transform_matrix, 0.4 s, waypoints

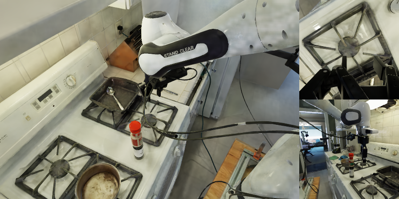R 488 -74 213, 0 -1 -100, 35 94 0, 50. Camera 151 396 783, 43 -56 -71, -79 -61 0
matrix: -0.938 0.346 0.004 0.488 0.346 0.938 -0.006 -0.074 -0.006 -0.004 -1.000 0.213; gripper: 0.050

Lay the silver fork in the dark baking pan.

matrix: -1.000 0.001 0.003 0.546 0.001 1.000 0.000 -0.220 -0.003 0.000 -1.000 0.142
